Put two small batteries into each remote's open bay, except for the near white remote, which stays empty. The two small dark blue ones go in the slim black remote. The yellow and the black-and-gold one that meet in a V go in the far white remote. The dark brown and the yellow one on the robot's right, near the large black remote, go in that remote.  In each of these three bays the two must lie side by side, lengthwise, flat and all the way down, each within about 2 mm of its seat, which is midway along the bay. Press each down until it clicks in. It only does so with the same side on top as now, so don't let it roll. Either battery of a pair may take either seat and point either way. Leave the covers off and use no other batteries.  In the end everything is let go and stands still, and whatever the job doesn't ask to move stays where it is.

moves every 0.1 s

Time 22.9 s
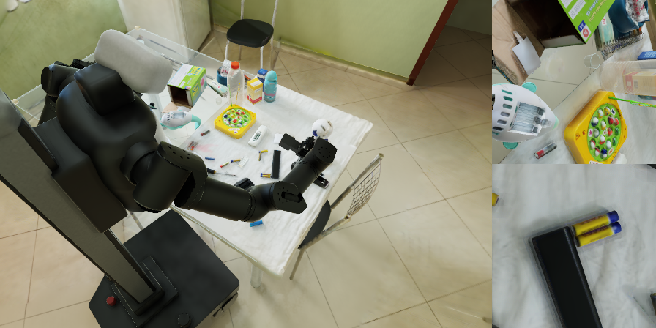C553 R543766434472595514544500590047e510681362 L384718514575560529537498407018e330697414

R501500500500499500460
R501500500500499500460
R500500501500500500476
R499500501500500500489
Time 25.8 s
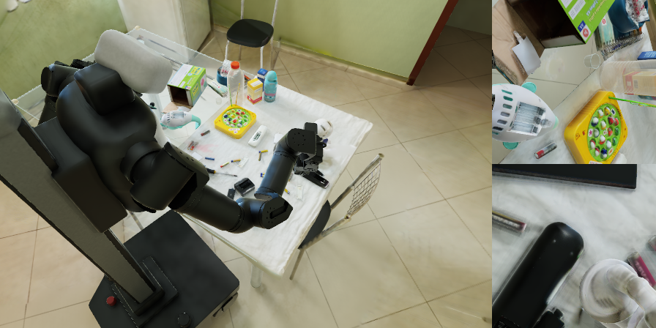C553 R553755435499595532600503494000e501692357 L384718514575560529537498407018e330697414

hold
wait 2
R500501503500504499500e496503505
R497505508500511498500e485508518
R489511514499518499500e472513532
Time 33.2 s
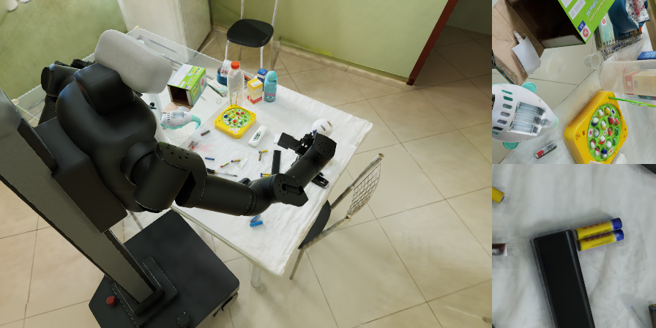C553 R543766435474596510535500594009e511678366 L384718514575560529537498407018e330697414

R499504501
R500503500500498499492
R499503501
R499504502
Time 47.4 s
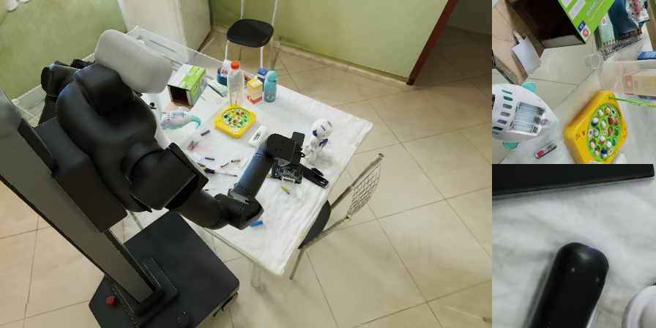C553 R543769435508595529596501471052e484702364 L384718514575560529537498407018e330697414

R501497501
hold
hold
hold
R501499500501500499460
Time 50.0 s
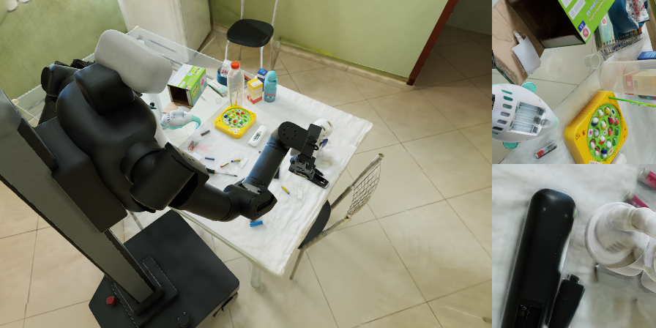C553 R555757435512595528591501459042e492695368 L384718514575560529537498407018e330697414

R538503496500510500490e518481513
R540502497501511501490e520477514
R536501499501512502490e520475515
R530499500501512502490e518475513
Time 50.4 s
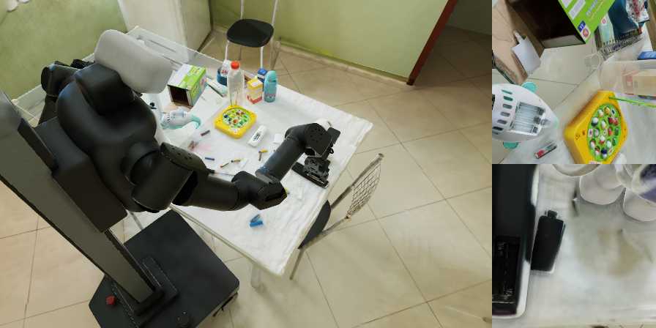C553 R570760434515595526583502444042e500686374 L384718514575560529537498407018e330697414

R521497502502509501490e514480510
R513497502502505501490e508488505
R505499500e504494502
R502499500
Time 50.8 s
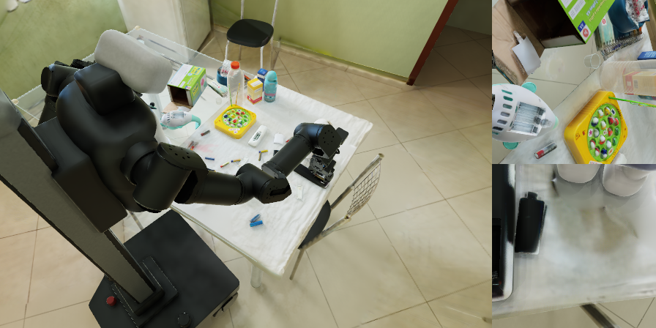C553 R574759434515595527579505439042e503681376 L384718514575560529537498407018e330697414

hold
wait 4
R502501500
R503502501
R502503503
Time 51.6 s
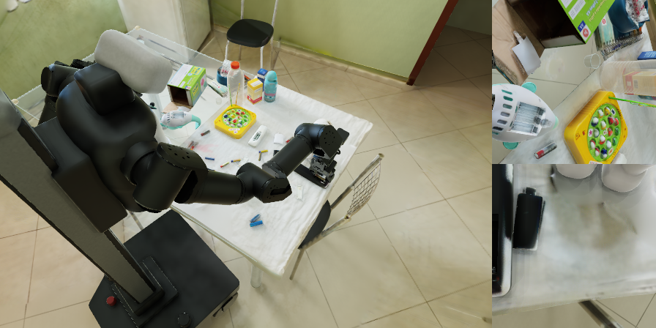C553 R575760434516595527579504438042e504680377 L384718514575560529537498407018e330697414

R500502503
R500502504
R501503503
R501503504
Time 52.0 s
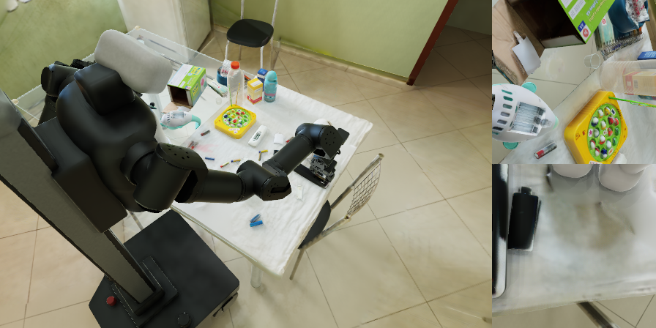C553 R576761435516595527579504438042e504679378 L384718514575560529537498407018e330697414

R500502503
R500502503
R500503502
R499504502
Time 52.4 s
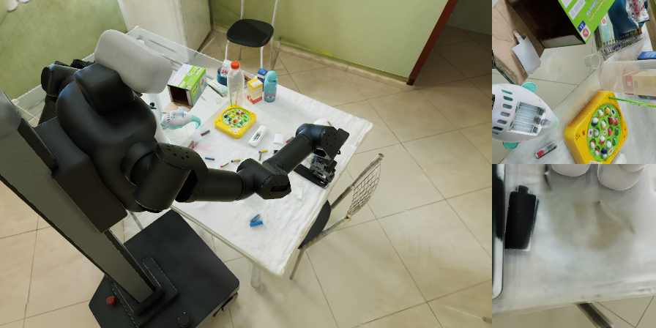C553 R576762436516595527579504438042e504679379 L384718514575560529537498407018e330697414

R500504502
R499503502e504498496
R500502501e505498495
R502502498
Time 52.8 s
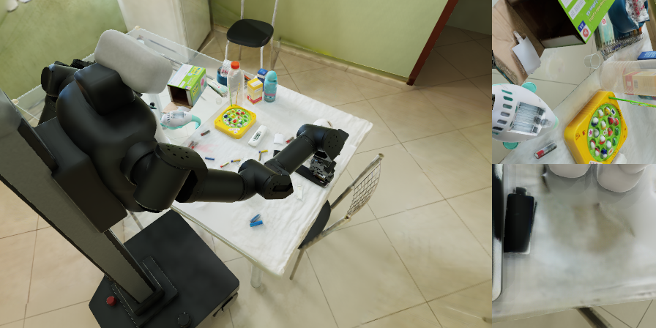C553 R576763437515595527579505438042e505678378 L384718514575560529537498407018e330697414

R501504499
R500505499
R499505499
R498506498
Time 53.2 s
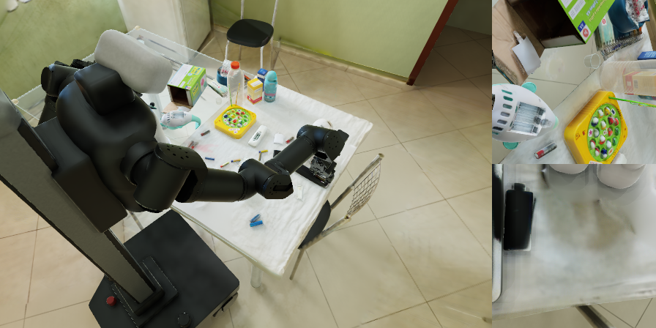C553 R577764436516595527579505438042e505678378 L384718514575560529537498407018e330697414

R498505499
R498505499
R497505499
R497504499
R500500500
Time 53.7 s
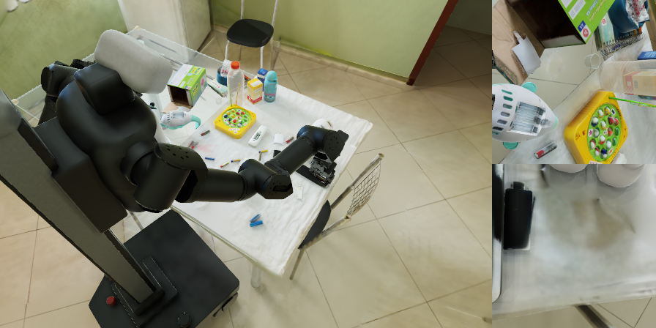C553 R577764436516595527579504438042e505678378 L384718514575560529537498407018e330697414

hold
hold
hold
hold
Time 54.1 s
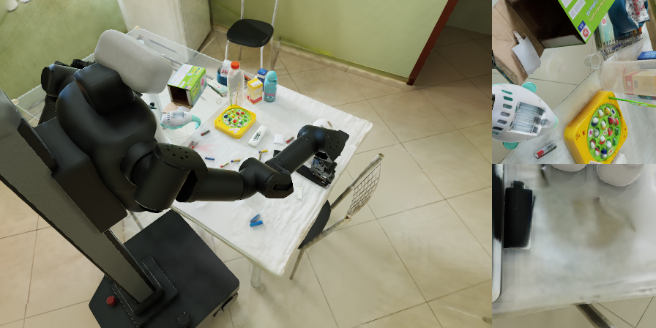C553 R577764436516595527579504438042e505677378 L384718514575560529537498407018e330697414

R498502500502500498490
R497503500503500497490
R497504497
R498504496502501499490
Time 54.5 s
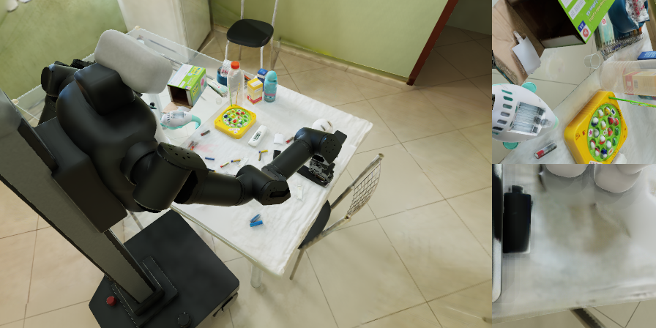C553 R576764437519593530579504439042e503682375 L384718514575560529537498407018e330697414

R497505496503501498490
R497505495
R497505495
R497505496
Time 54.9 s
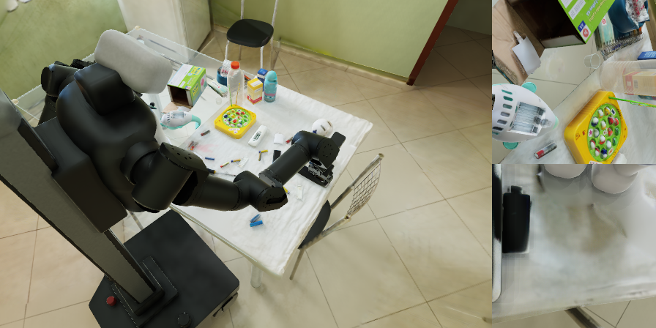C553 R576764437521592533579504439042e501686373 L384718514575560529537498407018e330697414

R497505496
R497505496e502500495
R497505496e502500495
R500500500500500500490
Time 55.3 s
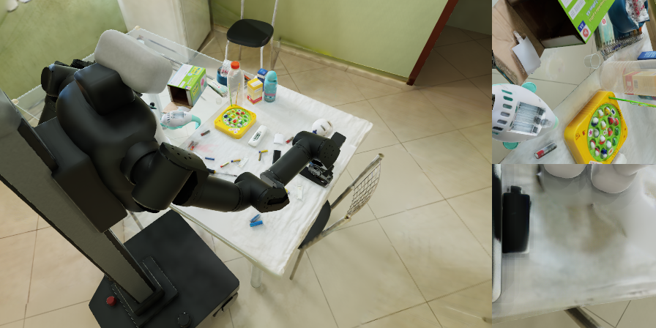C553 R576764437521592533579505439042e502685372 L384718514575560529537498407018e330697414

hold
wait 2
R500501500497500502490
R500501500494500505490
R500501500492499506490
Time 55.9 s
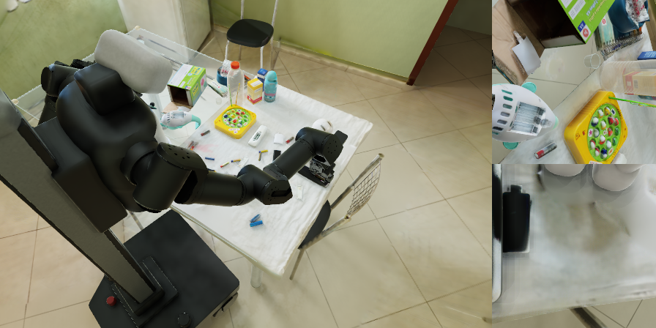C553 R577764437517594529579505438042e505679376 L384718514575560529537498407018e330697414

R500500500492499506490
R499501499495499503490
R497502498
R498503499
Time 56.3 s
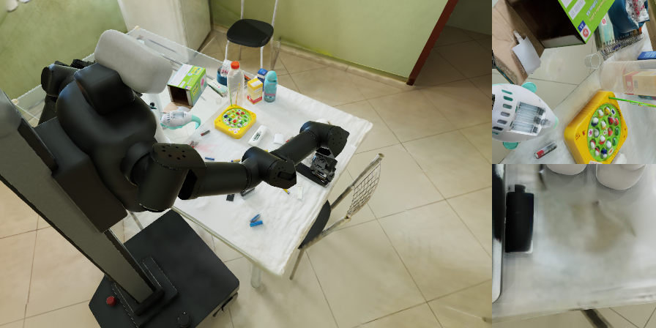C553 R577764438513596524579504439042e508669383 L384718514575560529537498407018e330697414

R498504499e503496500
R498504499e503496500
R498503498
R498503498
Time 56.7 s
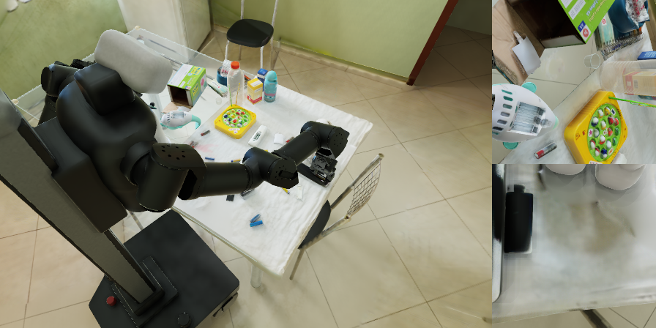C553 R577764438514596524579504439042e509669382 L384718514575560529537498407018e330697414

R498503498
R498503498
R498503498
R498503498
R498503498
R498502498
R498500498
R498498498
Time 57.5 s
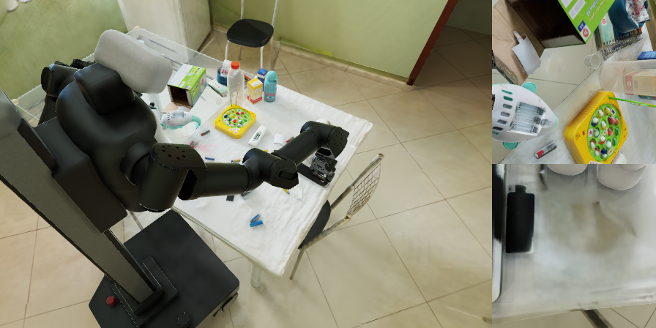C553 R576764437513596524579504439042e508669382 L384718514575560529537498407018e330697414

R499498499e502497500
R501497500e503495500
R502495500
R503494500
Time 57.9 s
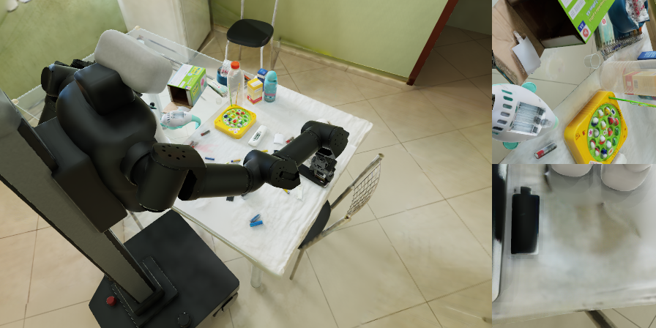C553 R576764437512596523579505439042e509670381 L384718514575560529537498407018e330697414

R503494502
R502494502
R503493502
R503493502
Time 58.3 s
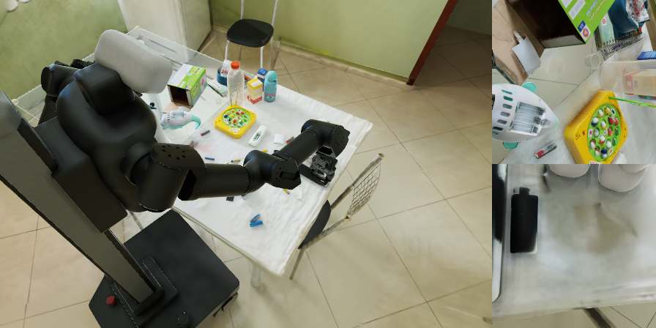C553 R576762437513596523579504439042e509669381 L384718514575560529537498407018e330697414

R502494501
R503497503
R502501502e503492503
R501502502
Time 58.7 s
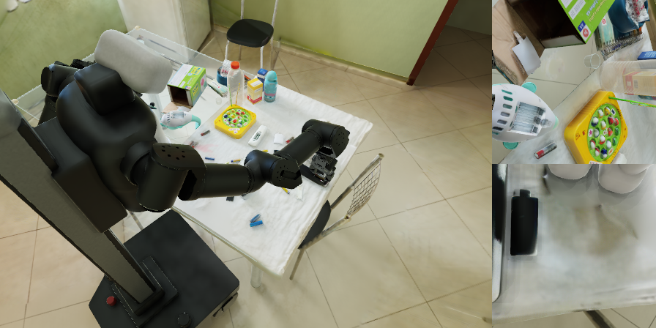C553 R576763437512596523579505439042e510669381 L384718514575560529537498407018e330697414

R505501501e502490505
R504501501e501490506
R503501501
R503501502e500492506
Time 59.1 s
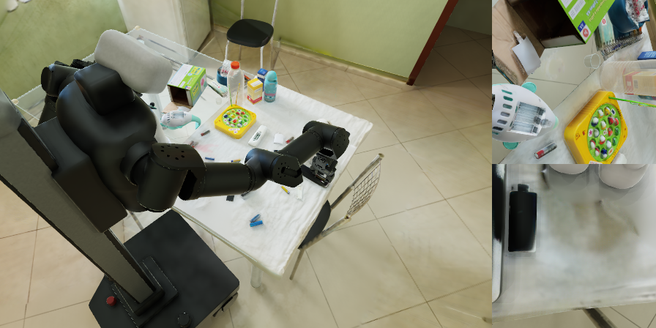C553 R577764437512596523579505439042e510667381 L384718514575560529537498407018e330697414

R502501502e500491507
R501502501
R500503500e500496504
R499504500
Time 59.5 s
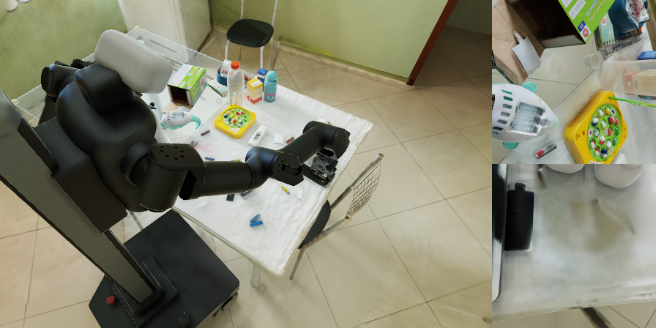C553 R577764438513596524579504439042e510666382 L384718514575560529537498407018e330697414

R498504499e499497504
R498504499e499497504
R498504499e499496505
R497504499e499496505
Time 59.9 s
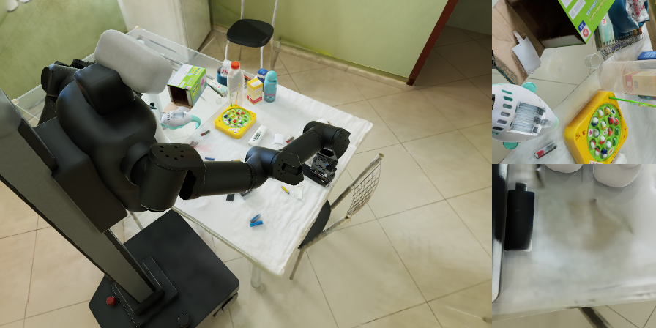C553 R578764438513596524579504439042e510666382 L384718514575560529537498407018e330697414

R497504498
R497504498e499497504
R497504499e499496505
R497504499e499495506
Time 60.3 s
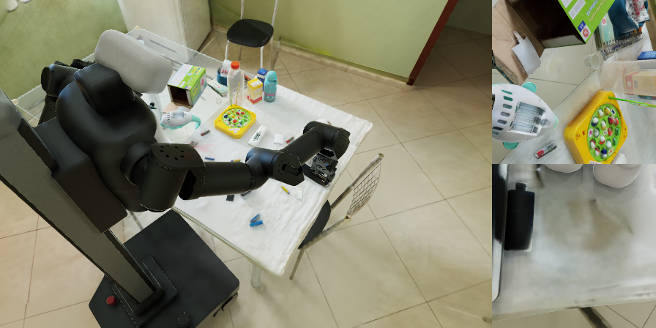C553 R578764438514596524579504439042e510666382 L384718514575560529537498407018e330697414

R497504498e499496505
R497504498e498497505
R497504499e499496505
R497504499e499495505
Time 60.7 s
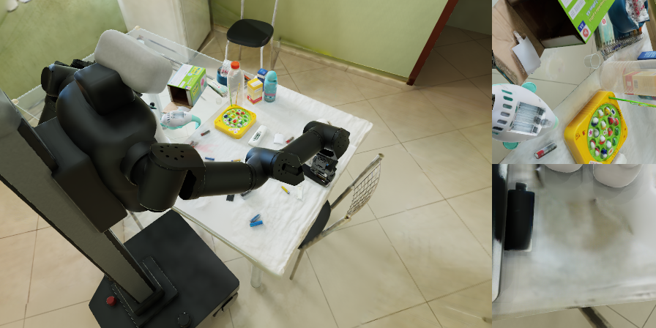C553 R578764438514596524579504439042e510667381 L384718514575560529537498407018e330697414

R497504498502500499490e500523478
R497504497506500496490e497541461
R496504498505500497490
R496505498
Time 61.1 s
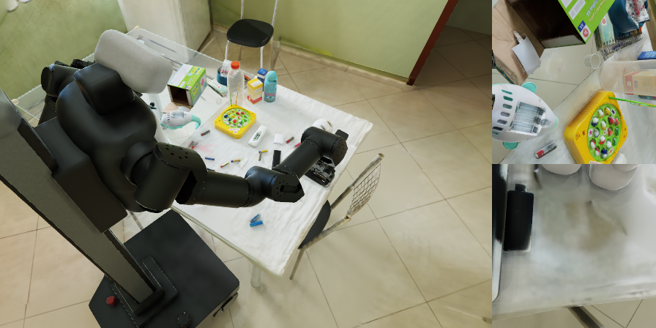C553 R578764438518594529579504439042e510676372 L384718514575560529537498407018e330697414

R496505498
R496505498
R496505498
R497505498
R497505498
R496505497
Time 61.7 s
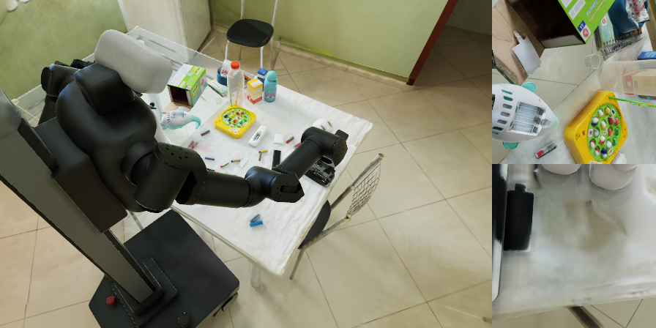C553 R578764438518594529579504439042e510676372 L384718514575560529537498407018e330697414

R496505497
R496504498
R496504498
R496505498
R497504497495502502490
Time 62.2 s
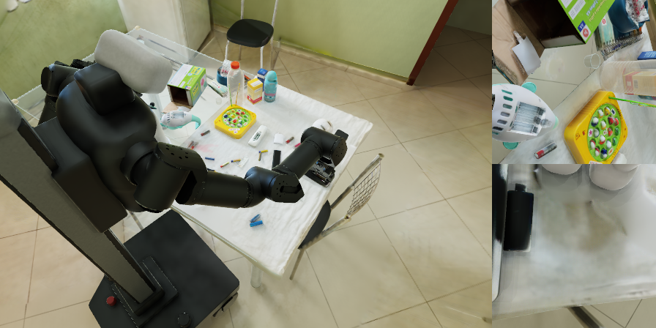C553 R578764438518594529579504439042e510675373 L384718514575560529537498407018e330697414

R498503497491504504490
R497503497493503503490
R497503496497501501490
R498503497
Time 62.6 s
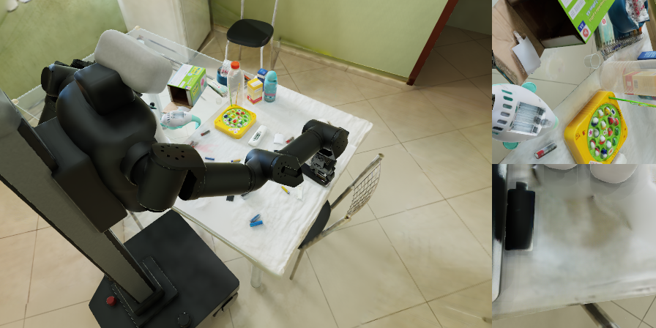C553 R578764438516596522577502436042e510667381 L384718514575560529537498407018e330697414

R498503497
R498503497
R498503497
R498503497
R498503497
R499503498499500501514
R499502499499500501506
R499497498
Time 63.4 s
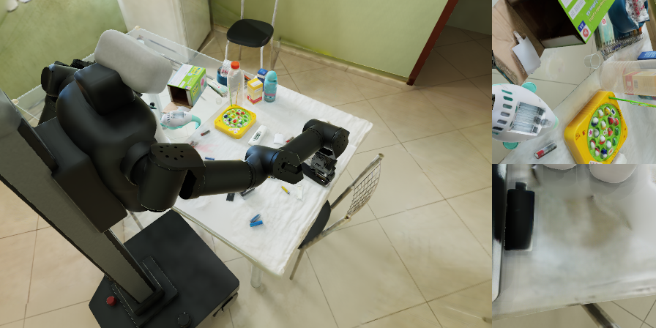C553 R577764438515596522577502436044e510666382 L384718514575560529537498407018e330697414

R499493498
R497485498
R495479499500501499500
R484477496501502498500
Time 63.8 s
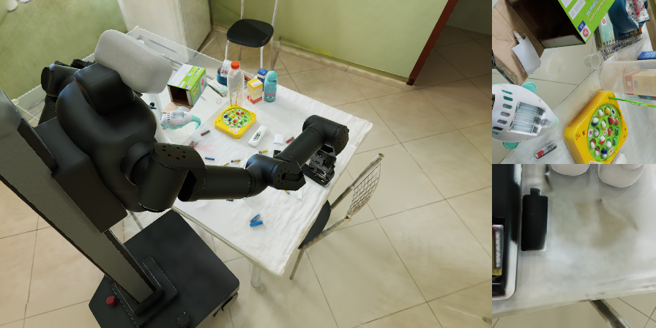C553 R574758436515597519576501435046e511671377 L384718514575560529537498407018e330697414

R473475493502503498500e500530459
R483485496503502499500
R495491493e504505483
R502496498
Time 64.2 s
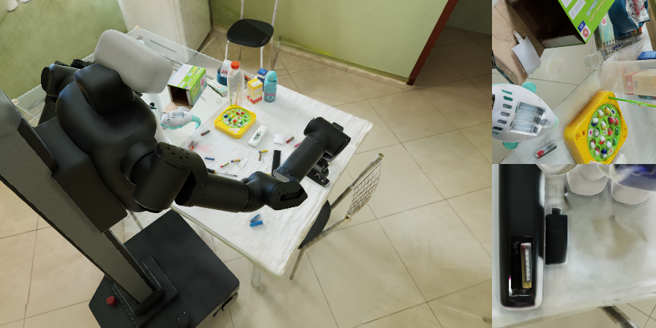C553 R568754434517596521575502433046e511677368 L384718514575560529537498407018e330697414

hold
R501498501
R502497502
R502497502
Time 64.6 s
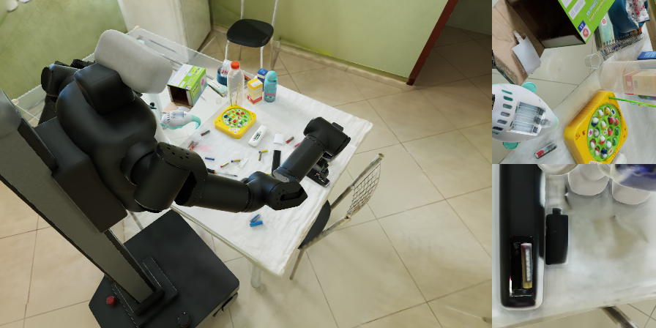C553 R568754434517596521575502433046e511677368 L384718514575560529537498407018e330697414

R501498501
hold
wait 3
R499501500e499502499
R497504501500500499500e497506496
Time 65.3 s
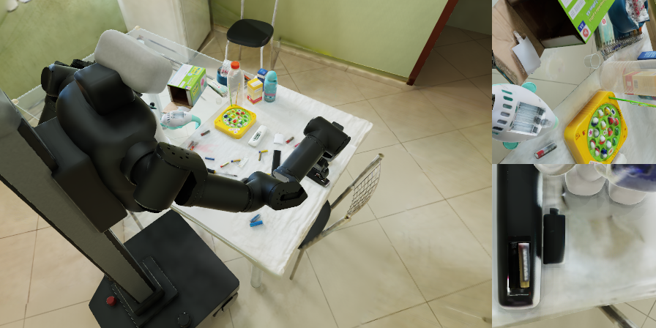C553 R569754434518596521575501433046e510678367 L384718514575560529537498407018e330697414

R494508501501500498500e496511491
R490511502502500497500e494515485
R488512499502501496500e492518481
R484513497502501497500e490520478
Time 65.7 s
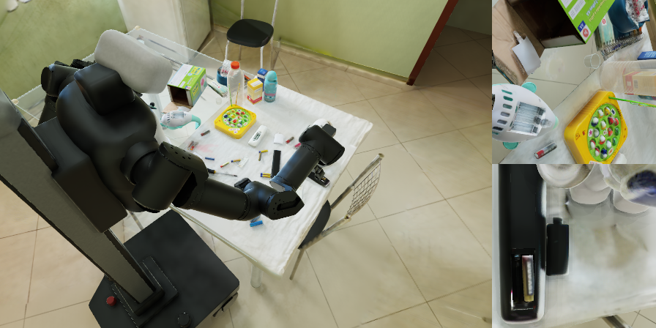C553 R566756435522595523574499433046e508682363 L384718514575560529537498407018e330697414

R479513494502502498500e488520476
R476512491502503498500e487520473
R471511488501504499500e486519471
R469510484500505500500e485517472
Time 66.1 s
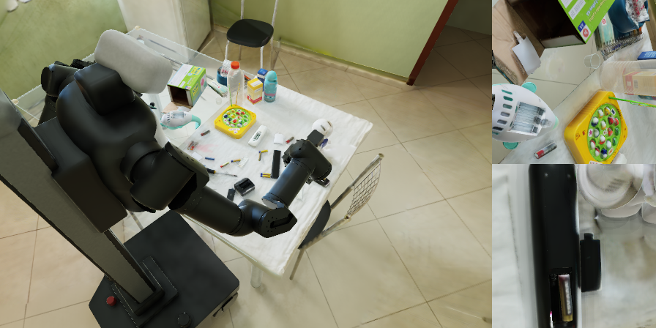C553 R555760432526593525570499429046e503691351 L384718514575560529537498407018e330697414

R467509482500504502500e485515473
R467507480499504503500e486513474
R471505479498504502500e488510477
R474504482498503502500e489507481
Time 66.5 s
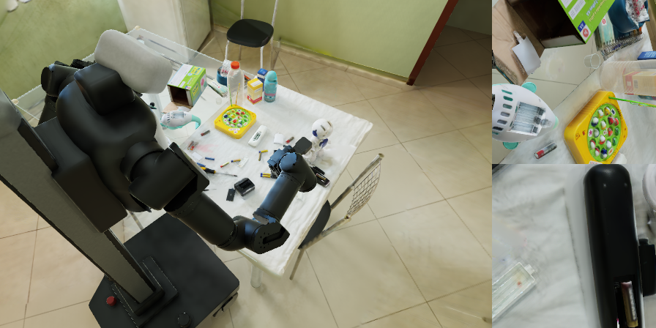C553 R542762425525594522566500425046e498696342 L384718514575560529537498407018e330697414

R479503485498502503500e492505486
R488502491e496503492
R496501496e498501496
hold
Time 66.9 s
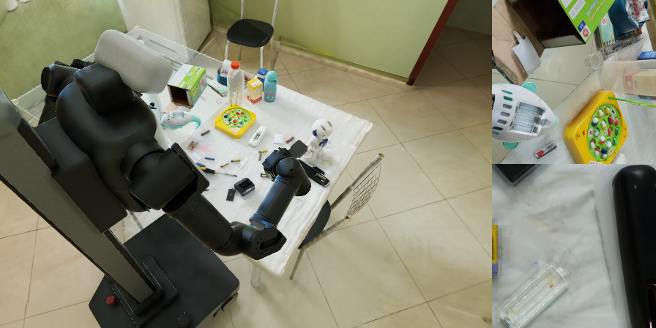C553 R538763422523595520565500424046e496697339 L384718514575560529537498407018e330697414

hold
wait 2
R501501500500501500505
R502502501500501500505
R503503502
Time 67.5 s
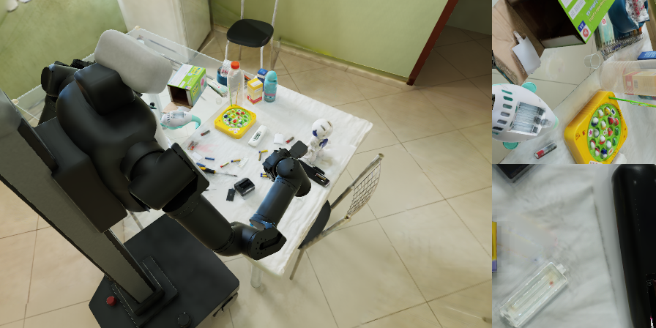C553 R539763422524595520564500424050e496697339 L384718514575560529537498407018e330697414

R502503504
R501502504e506496499
R501502503e506495498
R502503502
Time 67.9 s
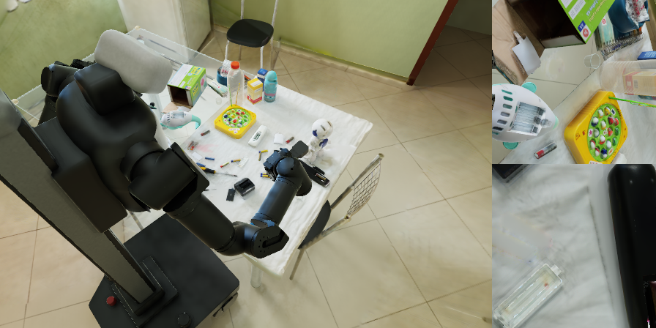C553 R539764423523595520564500423051e497696339 L384718514575560529537498407018e330697414

R502503503500501500500
R502503503
R501502503
R500503502
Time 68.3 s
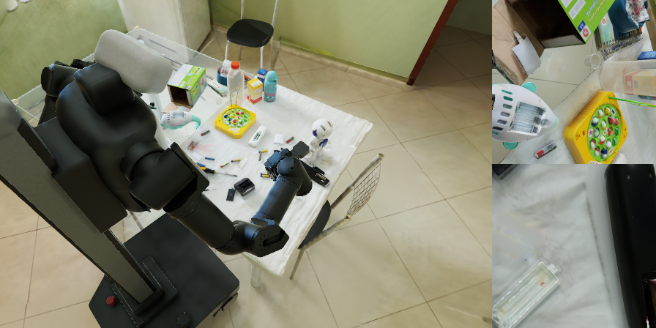C553 R540765423524595520564500423051e498696340 L384718514575560529537498407018e330697414

R500504502
R499504502
R499504502
R499504502
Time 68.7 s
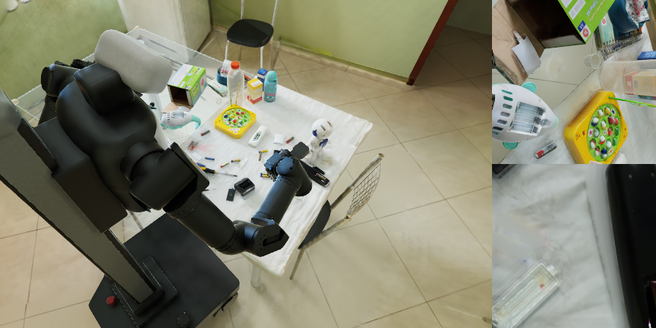C553 R540767423524595520564500423051e498696340 L384718514575560529537498407018e330697414

R499504501
R499502501
hold
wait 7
R500501500
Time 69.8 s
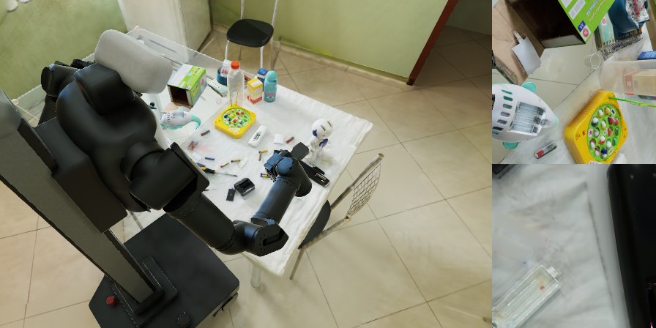C553 R540768424524595520564500423051e497696340 L384718514575560529537498407018e330697414

R499502501
hold
hold
hold
